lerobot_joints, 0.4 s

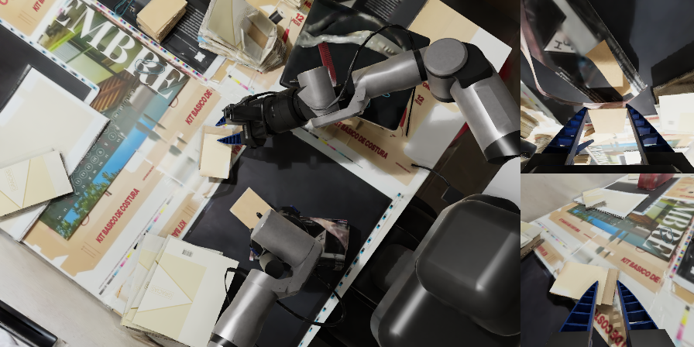R joints -62 -48 70 -82 119 -21 107, 552 -31 44, 56 56 -60, 66 -75 -8, 34. L joints -96 57 -88 -121 -98 -70 11, 327 92 93, 13 -2 -99, 15 99 0, 69. Camera 354 109 1352, 5 -8 -100, -82 -57 1
{"right_j1.pos": -62.4, "right_j2.pos": -47.6, "right_j3.pos": 69.5, "right_j4.pos": -81.9, "right_j5.pos": 119.0, "right_j6.pos": -21.0, "right_j7.pos": 106.9, "right_grip.pos": 33, "left_j1.pos": -96.1, "left_j2.pos": 57.2, "left_j3.pos": -87.8, "left_j4.pos": -121.0, "left_j5.pos": -97.9, "left_j6.pos": -70.3, "left_j7.pos": 11.3, "left_grip.pos": 68}

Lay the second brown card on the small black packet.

{"right_j1.pos": -62.7, "right_j2.pos": -47.5, "right_j3.pos": 69.4, "right_j4.pos": -81.9, "right_j5.pos": 118.6, "right_j6.pos": -20.9, "right_j7.pos": 106.8, "right_grip.pos": 34, "left_j1.pos": -97.0, "left_j2.pos": 50.8, "left_j3.pos": -89.0, "left_j4.pos": -135.0, "left_j5.pos": -104.7, "left_j6.pos": -77.8, "left_j7.pos": -30.6, "left_grip.pos": 62}
